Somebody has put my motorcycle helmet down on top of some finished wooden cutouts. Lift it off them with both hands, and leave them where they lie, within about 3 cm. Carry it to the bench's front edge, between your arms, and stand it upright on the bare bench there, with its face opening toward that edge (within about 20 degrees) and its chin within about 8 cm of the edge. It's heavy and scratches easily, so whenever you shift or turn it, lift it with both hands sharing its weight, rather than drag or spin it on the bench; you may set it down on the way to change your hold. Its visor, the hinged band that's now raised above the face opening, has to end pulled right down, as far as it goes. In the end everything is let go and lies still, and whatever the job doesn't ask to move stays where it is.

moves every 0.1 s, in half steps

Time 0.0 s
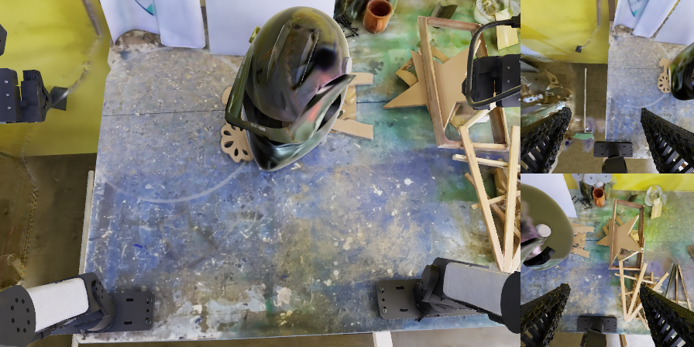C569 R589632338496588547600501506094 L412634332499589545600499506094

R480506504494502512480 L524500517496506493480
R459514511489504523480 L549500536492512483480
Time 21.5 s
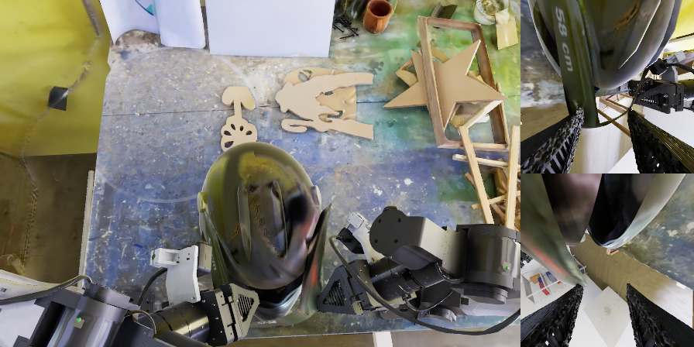C569 R529671262435571475571569512060 L495659263558574534576436509059

R480568548556520512500 L511578504527492502500
R479546554546524512500 L510560508521492501500
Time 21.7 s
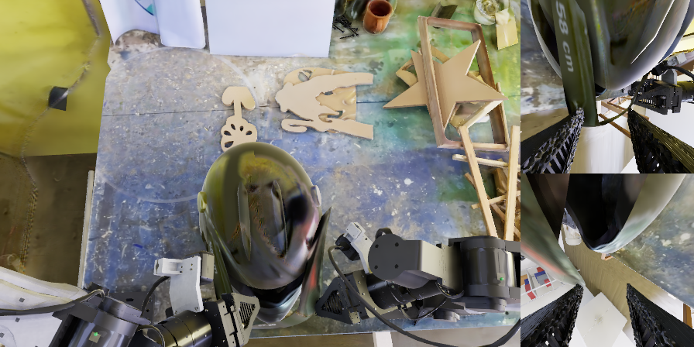C569 R529677263434573482570568521060 L496664263558572538577436505059

R478534556542524513500 L509552510518492500500
R478526556540524514500 L509548512518492500500
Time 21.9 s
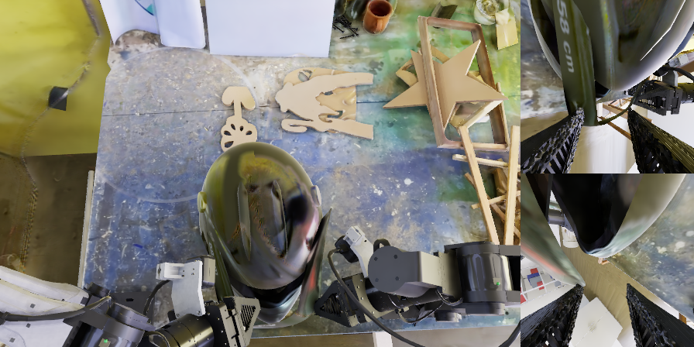C569 R529680263434574487570567526060 L496667263557571540577436503059

R478526556540524515500 L507548513518492500500
R477516554532524515500 L507538513515492501500
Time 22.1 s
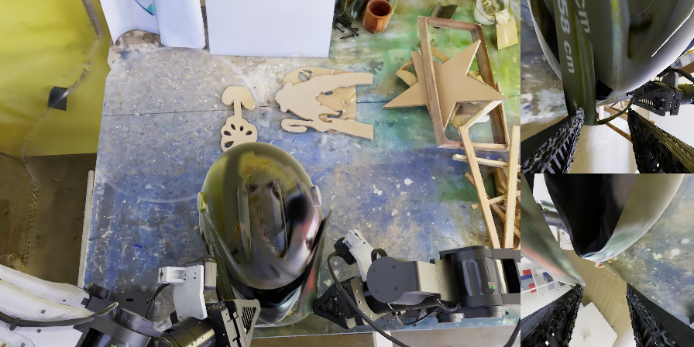C569 R529683264433574492569565531060 L496670263557570543577437501059

R477508550526524515500 L509532512512494499500
R475506545520522514500 L509530512510494498500
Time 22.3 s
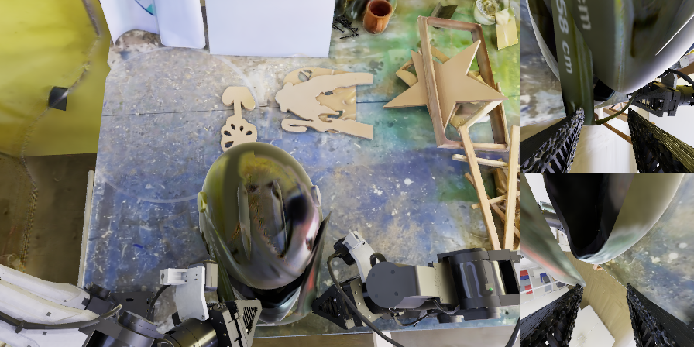C569 R529684265433574495569565532060 L496671263557569545577436501059

R475508543518522514500 L507534513508496500500
R475504543518522514500 L507532511508496500500
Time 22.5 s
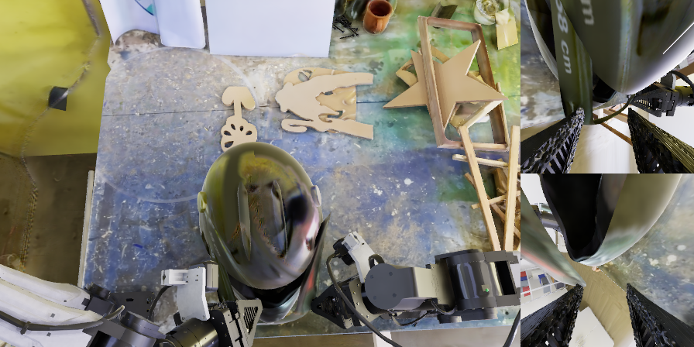C569 R529686265433574496569564533060 L497672263557568545576435501059

R472502541516520515500 L509532510507496503500
R472504539514520515500 L506534509507498503500
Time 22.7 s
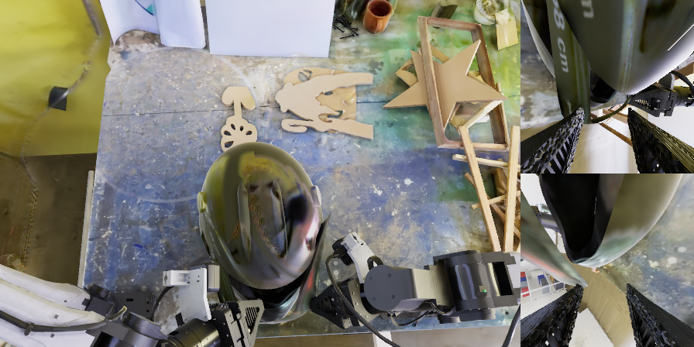C569 R528687266433574497569564533060 L497673263558568545576435501059

R473502537513518513500 L505534511507498505500
R475498534511518512500 L502530510507498505500
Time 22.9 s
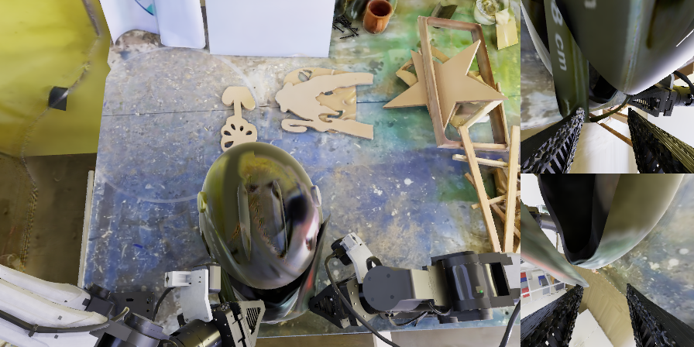C569 R528688266432573498569565533060 L498674263558568545575434501059

R477494534511518512500 L502524508507498505500
R479494533511516512500 L500524510507498505500
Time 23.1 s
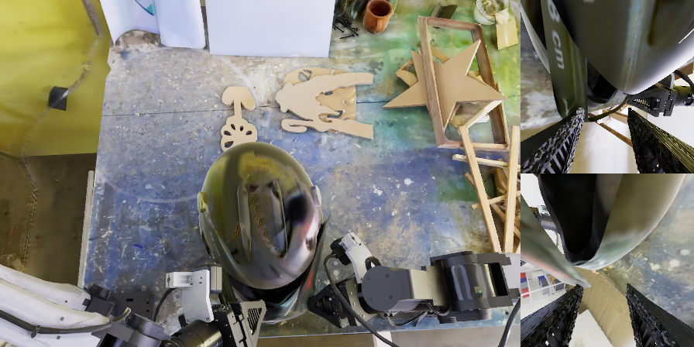C569 R527688266432573498569565533060 L498674263558567546575434501059

R480494531511516512500 L498522511507498505500
R480494531511516512500 L496522511506498507500
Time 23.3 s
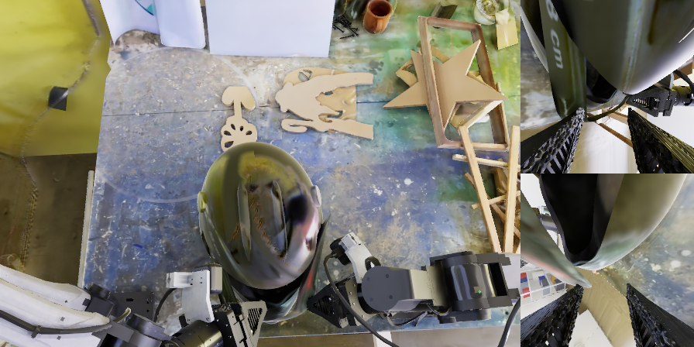C569 R527688266431573498568565533060 L498674263558567546575434501059

R482494531510516510500 L496522509506498507500
R482494531510516510500 L496522509506498507500
R482494531510516510500 L496522509506498507500
R483494533510516510500 L496522509506498507500
R482494531510516510500 L496522509506498507500
R482494531510516510500 L496520509506498507500
R482494531510516510500 L496520509506498507500
R483494533510516510500 L496522509506498507500
R496462528510516510500 L484490504509504510500
R509430523510516510500 L472458496513508513500
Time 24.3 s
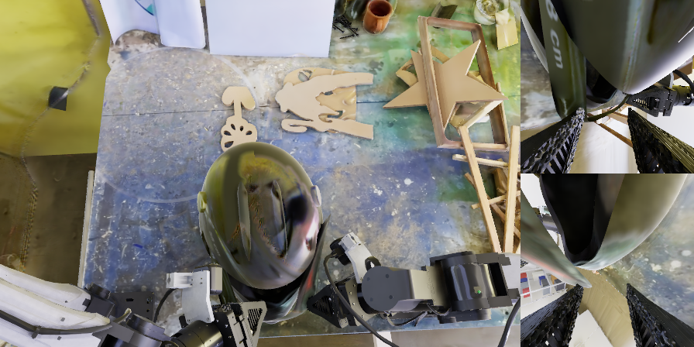C569 R527687266431573499568565533060 L498674263558567546575434500059

R520416518510516510500 L463444490518514516500
R529414512508514508500 L456434487520518518500
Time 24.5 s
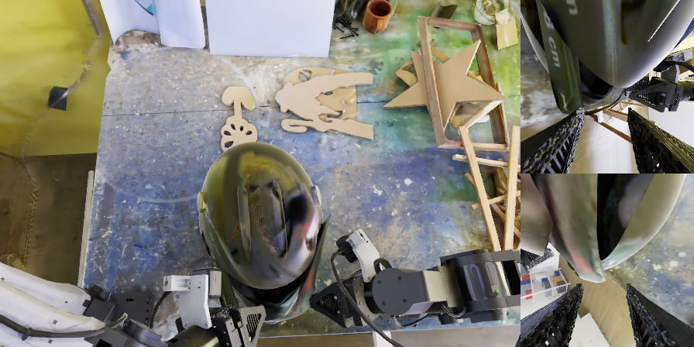C569 R528679266428569501566568533060 L498669260559566545576435495059

R541436509506514501500 L447444493523518521500
R548454512505514495500 L440448499524518525500
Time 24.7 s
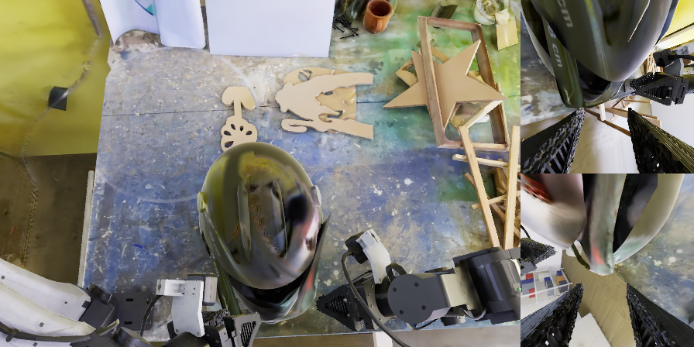C569 R530675265428569502565568534060 L495665258560566545577438489059

R548462514505514497500 L443456501526518525500
R545466517504514499500 L444464505526516523500
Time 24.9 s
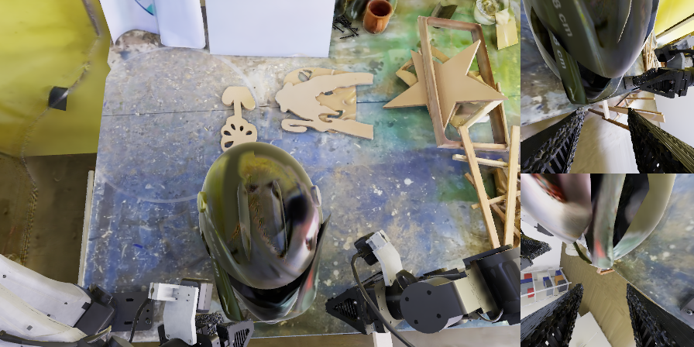C569 R533672264428570501566567534060 L493662257560567545579441482059

R543472519504514499500 L443472509526516523500
R541472519504514499500 L445472510523516521500
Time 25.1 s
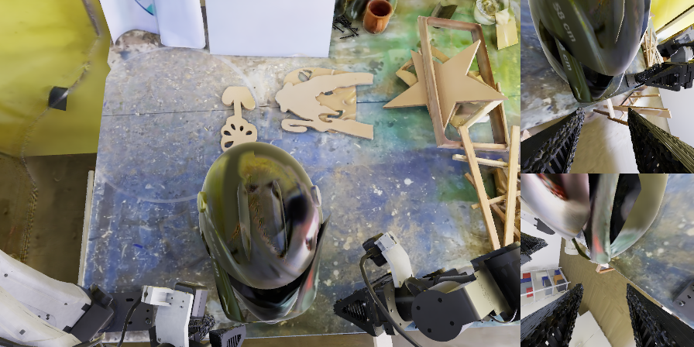C569 R536671264429570502566566534060 L490661255559567545580446475059

R530474522504514501500 L456476514518510516500
R518480525503514503500 L467480518513504511500
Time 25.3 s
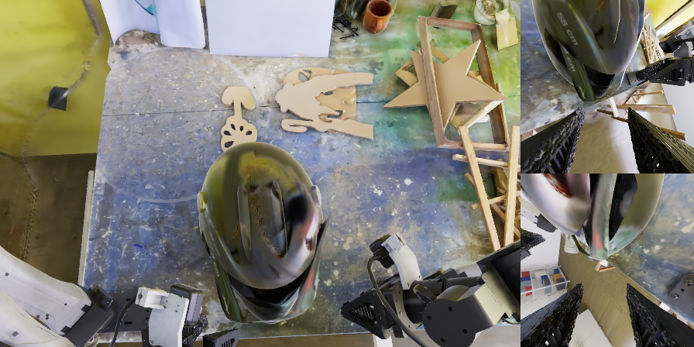C569 R538670263430571501567566535060 L488660255558567546581449471059

R510486526503516503500 L474486520510500508500
R505486523503514505500 L479486517508500506500
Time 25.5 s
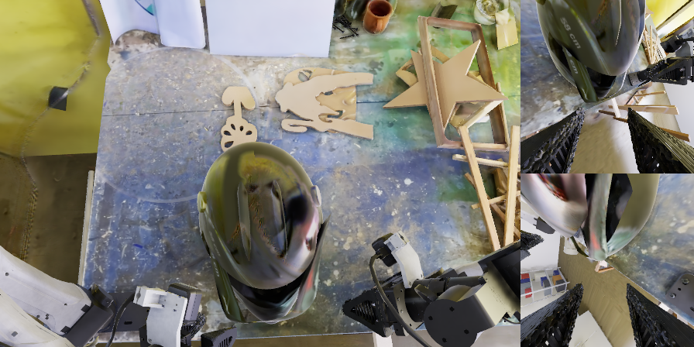C569 R539670264430571503568566533060 L487660256558567547582451470059

R505484521503512505500 L481486515505500505500
R502484520503510505500 L482486512505500505500
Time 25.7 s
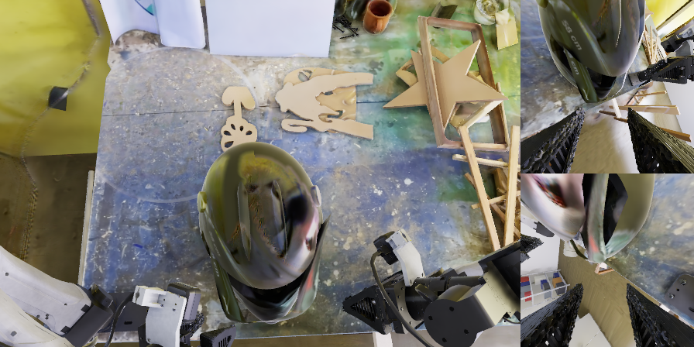C569 R539670265430571504568565532060 L487659256557567547582451470059

R501484514503506505500 L484488512
R500488508 L488494509
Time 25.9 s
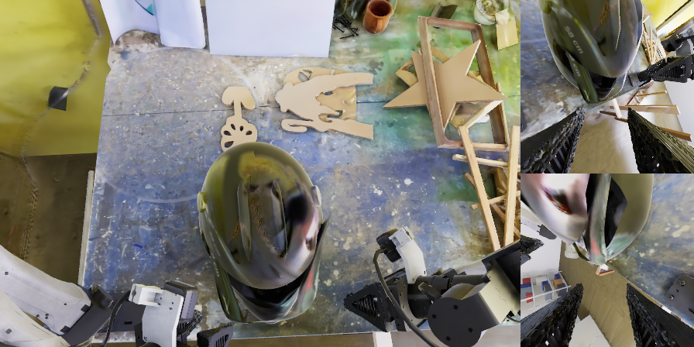C569 R539669266429570506568566532060 L486658257557567547582452469059

R501494504 L492498508
L495500503
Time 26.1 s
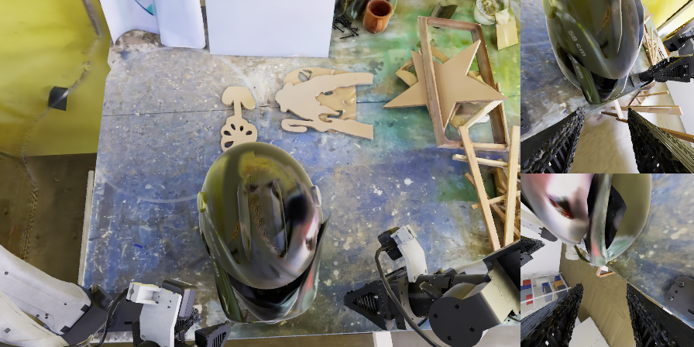C569 R539668267428569508568567531060 L485658257556567548583454469059

hold
hold
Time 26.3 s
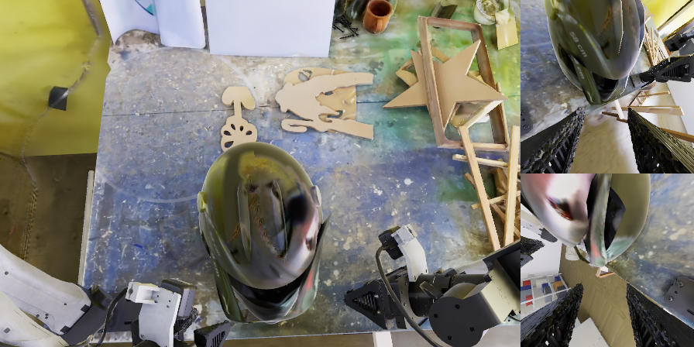C569 R539668267428569508568566531060 L485658258556567548583454469059

hold
hold
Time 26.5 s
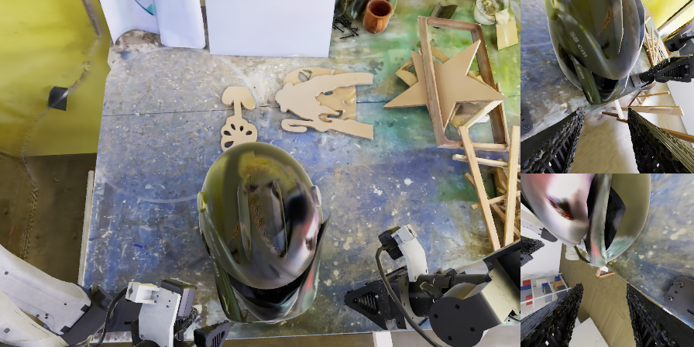C569 R539668267428569508568566531060 L485658258556567548583454469059

hold
hold
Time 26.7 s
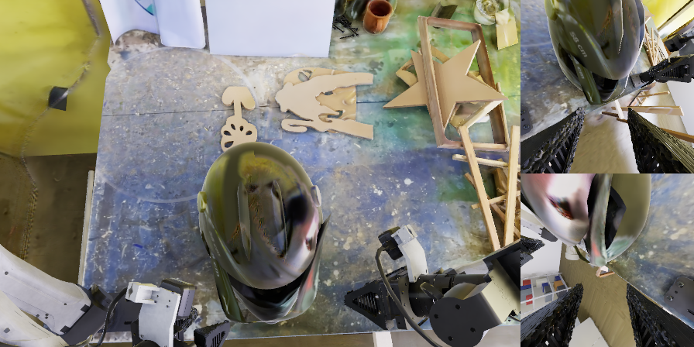C569 R539668267428569508568567531060 L485658258556567548583454469059

hold
hold
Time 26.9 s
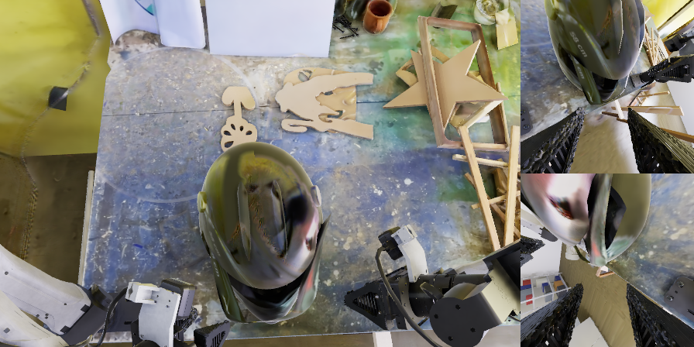C569 R539668267428569508568567532060 L485658258556567548583454469059

hold
hold
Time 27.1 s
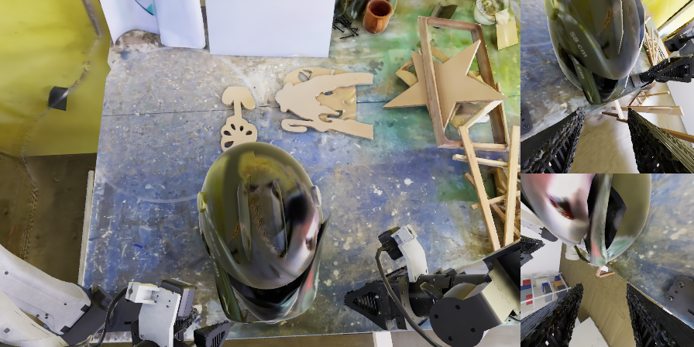C569 R539668267428569508568567532060 L485658258556567548583454469059

hold
hold
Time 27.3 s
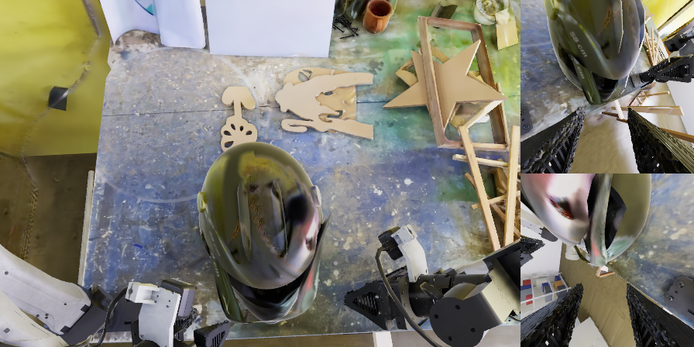C569 R539668267428569508568567532060 L485658258556567548583454469059

hold
hold
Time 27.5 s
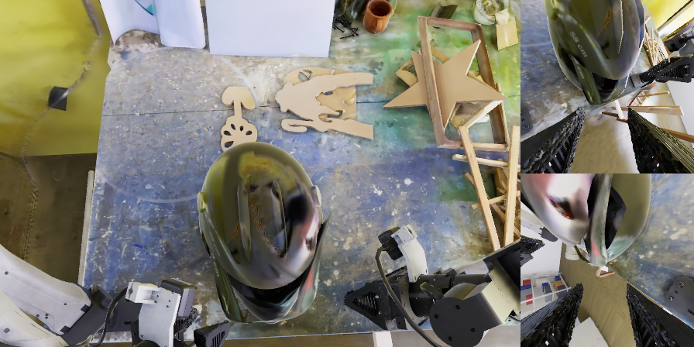C569 R539668267428569508568567532060 L485658258556567548583454469059

done
